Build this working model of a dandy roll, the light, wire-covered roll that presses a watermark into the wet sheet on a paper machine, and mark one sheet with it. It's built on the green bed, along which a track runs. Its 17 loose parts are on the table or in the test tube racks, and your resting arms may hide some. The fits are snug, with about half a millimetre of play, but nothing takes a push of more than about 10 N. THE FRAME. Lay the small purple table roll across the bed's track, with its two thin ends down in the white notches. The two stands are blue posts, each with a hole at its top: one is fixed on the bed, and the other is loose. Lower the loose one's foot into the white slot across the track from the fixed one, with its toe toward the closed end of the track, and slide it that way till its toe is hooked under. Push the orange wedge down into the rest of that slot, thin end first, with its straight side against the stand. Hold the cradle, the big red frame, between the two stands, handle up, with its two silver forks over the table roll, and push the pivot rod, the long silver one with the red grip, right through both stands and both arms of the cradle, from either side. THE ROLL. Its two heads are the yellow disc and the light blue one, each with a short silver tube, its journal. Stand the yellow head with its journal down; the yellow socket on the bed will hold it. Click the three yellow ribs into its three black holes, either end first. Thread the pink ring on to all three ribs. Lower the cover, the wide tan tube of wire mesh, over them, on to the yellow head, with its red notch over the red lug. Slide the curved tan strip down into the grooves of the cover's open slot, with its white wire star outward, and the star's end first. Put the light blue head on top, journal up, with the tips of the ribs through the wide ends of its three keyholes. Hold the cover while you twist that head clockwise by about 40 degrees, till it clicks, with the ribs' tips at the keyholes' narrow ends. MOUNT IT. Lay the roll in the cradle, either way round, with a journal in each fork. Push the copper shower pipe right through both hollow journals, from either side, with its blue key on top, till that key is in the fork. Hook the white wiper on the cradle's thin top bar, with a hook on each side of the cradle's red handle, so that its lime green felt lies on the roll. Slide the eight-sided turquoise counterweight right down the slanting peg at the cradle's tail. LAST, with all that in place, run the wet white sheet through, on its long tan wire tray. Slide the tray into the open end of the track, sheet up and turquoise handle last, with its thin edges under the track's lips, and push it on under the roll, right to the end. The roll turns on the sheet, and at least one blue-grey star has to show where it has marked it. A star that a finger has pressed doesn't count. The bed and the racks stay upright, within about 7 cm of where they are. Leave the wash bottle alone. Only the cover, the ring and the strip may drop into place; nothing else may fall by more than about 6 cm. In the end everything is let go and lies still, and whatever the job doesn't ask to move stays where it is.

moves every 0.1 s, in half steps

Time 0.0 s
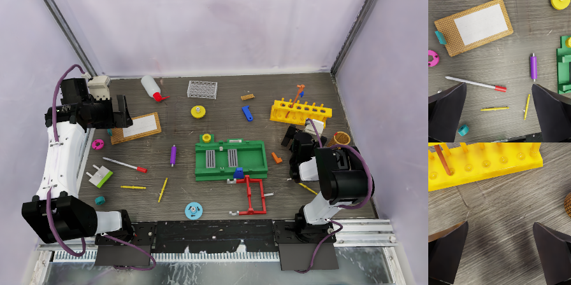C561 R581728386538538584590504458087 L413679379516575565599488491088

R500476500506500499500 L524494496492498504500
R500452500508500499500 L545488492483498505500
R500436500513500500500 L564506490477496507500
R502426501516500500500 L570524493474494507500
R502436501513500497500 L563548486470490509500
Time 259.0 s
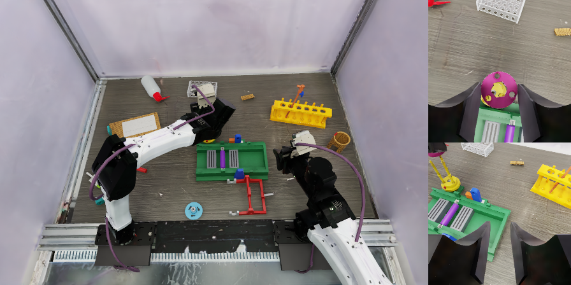C561 R546688355466519592594500535027 L487696396486549586598495519048

L486518486498496509490
L484518487497496510490
L484518487497496510490
L486518486497498510490
L487516487498498509490
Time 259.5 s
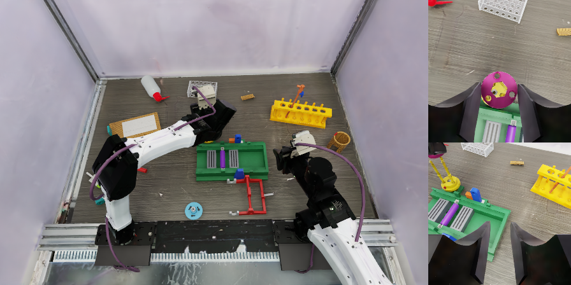C561 R546688355466519592594500535027 L486697395484549586598496520048

L489514491497500507490
L493504497
L496498499
hold
L499496502
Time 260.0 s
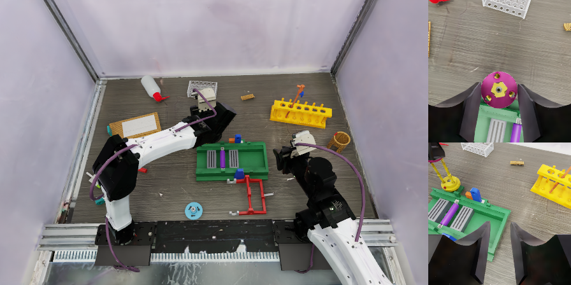C561 R546688355466519592594500535027 L485699394483549585598499520048

L499496502
L500494503
L500496503
L500496503
L500496503
L502496501
L502496501
L502496501
L502496501
L502496501
L502496501
L502496501
L502500504501498498490
L502504507
L502504507
L503504505
L506504505
L506504505
L505504507
L503504505
L503504505
L503502505
L505498504
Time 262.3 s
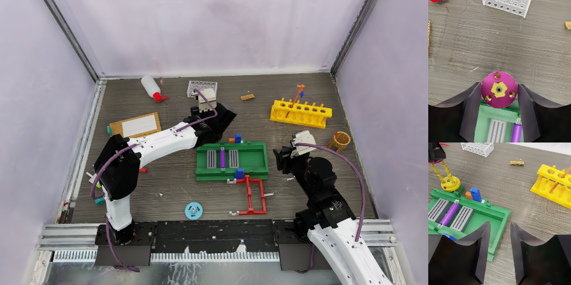C561 R546688355466519592594500535027 L485700394482550585598500520048

L503496503
L500496503
hold
hold
hold
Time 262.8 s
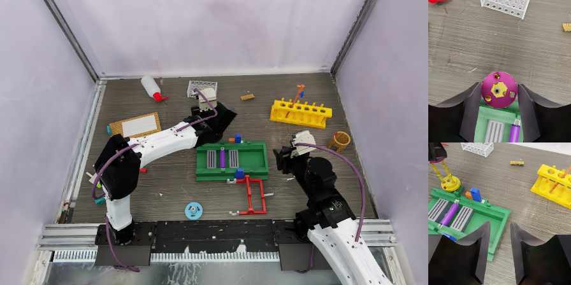C561 R546688355466519592594500535027 L486699395483549585598499520048

hold
L494500501500496500490
L493502502503494500490
L494500501503494500490
L494502501
L497504500
L498504499
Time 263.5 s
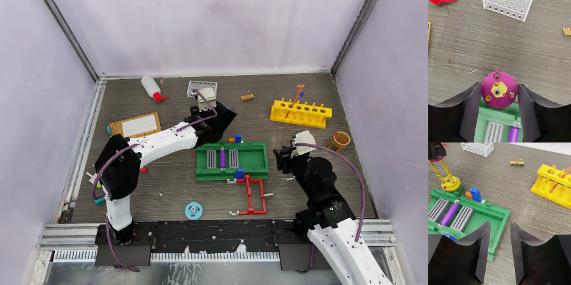C561 R546688355466519592594500535027 L485699395481548586597498523048

L498504499
L498504499
L498506499
L500504500
hold
hold
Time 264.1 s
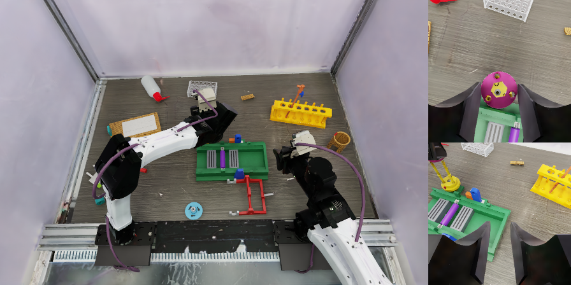C561 R546688355466519592594500535027 L485699395481548586597498523048

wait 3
L498498499498506499490
L498498499498512499490
L498498499498512499490
L500498497498510499490
L503490497500508497490
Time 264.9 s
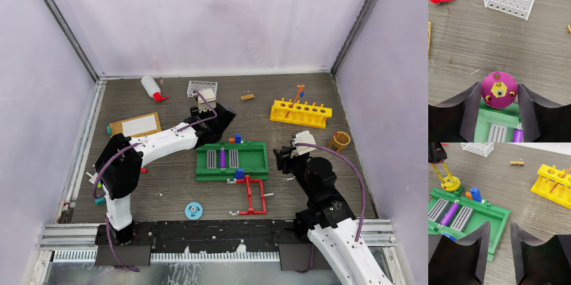C561 R546688355466519592594500535027 L485701395481548586598500522048

L505486497499508494490
L504488495499508494490
L504488495499506494490
L501486496501504496490
L501488498
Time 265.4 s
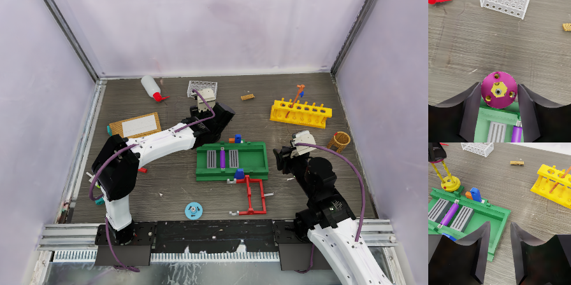C561 R546688355466519592594500535027 L485699395485548586598498519048

L500496500
hold
L497506500
L497506500
L500504500
L500504500
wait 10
L499508502500498503490
L496514502499498504490
L497520503498498506490
L497524503497498507490
L497524503497498507490
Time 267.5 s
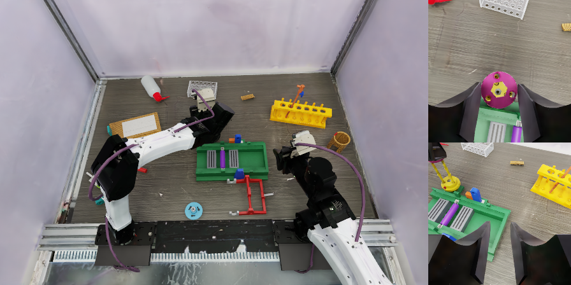C561 R546688355466519592594500535027 L485700395485549586598498518048

L497526503497498507490
L499522502498498506490
L496520502498498506490
L499516502
L499514502
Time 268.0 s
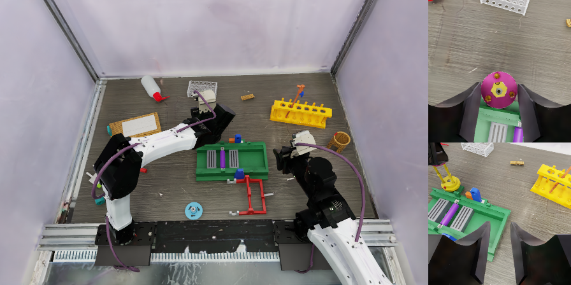C561 R546688355466519592594500535027 L485703395484550585598500518048

L497510500
L497510500
L497508500
L497508500
L497508500
L497506500
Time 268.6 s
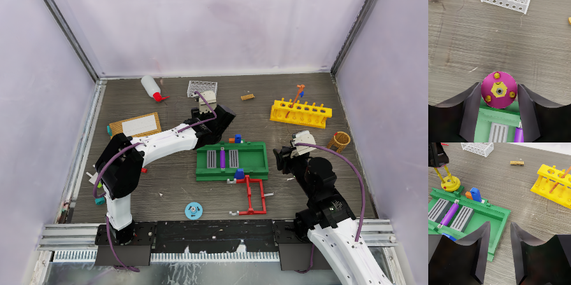C561 R546688355466519592594500535027 L485704395483550585598501518048

hold
hold
hold
L499498502500500500522
L500498500500500500522
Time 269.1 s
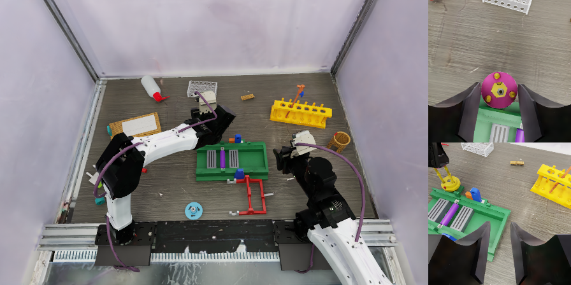C561 R546688355466519592594500535027 L485704395482550585598502519059

L500498500500500500519
hold
hold
hold
hold
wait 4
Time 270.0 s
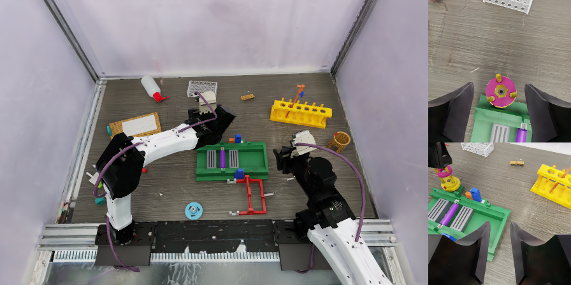C561 R546688355466519592594500535027 L485704395482550585598502519069

R531508507496514499540 L504484485500506503500
R560516512490528500540 L508470468501510506500
R557516513490526500540 L507468469501510506500
R564522510486530501519 L510450456499512502500
R562524512483530502514 L510430449495514496500
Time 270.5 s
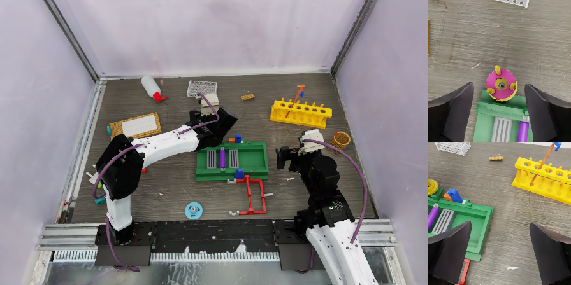C561 R556690357481522596598500519081 L485704392483551584599507516069

R551522510485524503505 L507432457497510495500
R561522514485528503500 L509428466490510481500
R564518513486528504500 L510436472481510469500
R551510510489524504500 L509456476480510471500
R558510514489528504500 L508456478474510466519
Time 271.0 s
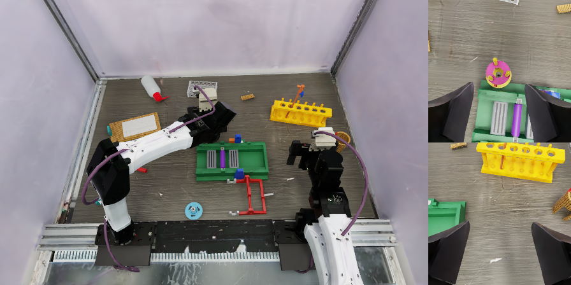C561 R569696359502533595600501498083 L487694387491557582599500511071

R560506518492528504500 L505458484472508462519
R556498517495526503500 L507462485474508466514
R569494523497532503500 L508460483473508463500
R570490528499532502500 L511458480472510462500
R563482528503528500500 L514460480476510463500
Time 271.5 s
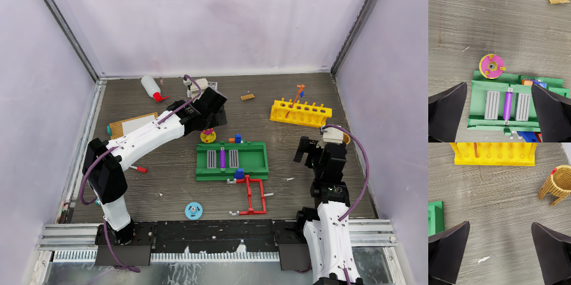C561 R580703361517543589598502481083 L487690388502569572598486511087

R574486529501534498500 L511456483475510461500
R579486533503536500500 L512456482473510460500
R573480531504534498500 L514458480476510463500
R582480536505536497500 L514456483476510460500
R582488538503536497500 L515462481473512460500
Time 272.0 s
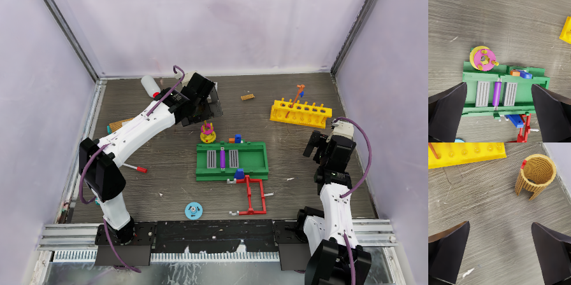C561 R592709364532551580593500462083 L486686388515577562595472512087

R579484536505534497500 L515462481475512461500
R583486541507534495500 L517454485473512457500
R581488543507532495500 L520460485468512456500
R574490545508526493500 L523460485464514453500
R566492546508522493500 L523466488459514452500
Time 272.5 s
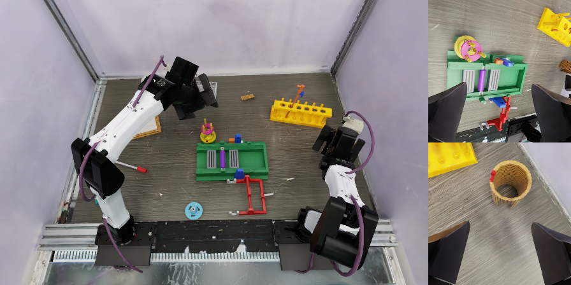C561 R604715369545556570585498448083 L486678390533579551587454516087

R546482535511514493500 L523476485457516452500
R531470528513510493500 L525478482455518451500
R524462522513508493500 L525472479455518451500
R519464518512508494500 L526464480456518449500
R516468515511506496500 L526460480458518448500
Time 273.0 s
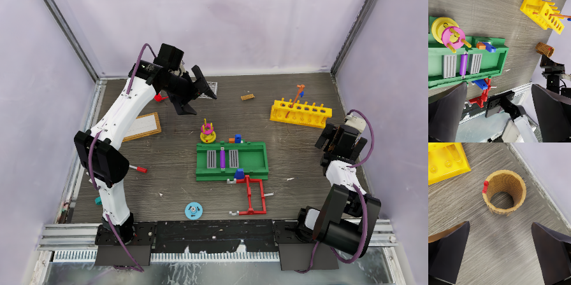C561 R607715371548555569583497445083 L486674392553578533575439524087

R514470514511506496500 L524462480456518446500
R511474512508504496500 L522460479456518446500
R509484508504504498500 L521456481456518446500
R506492502 L520462478466514457500
L520460478469514459500
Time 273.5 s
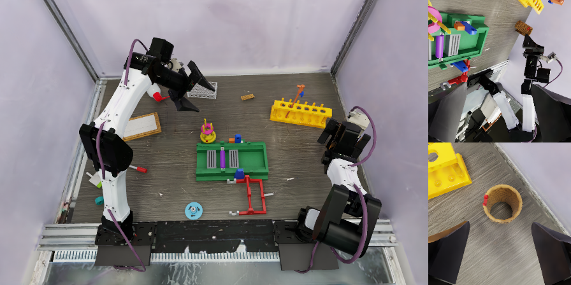C561 R609711374550550570582498443083 L487670393571569516561429536087

R498506496 L518460478470514460500
R497508497 L517460483472514459500
R497508497 L512464489470512458500
R497506497 L509464489469512459500
R497506497 L510458488469512459500
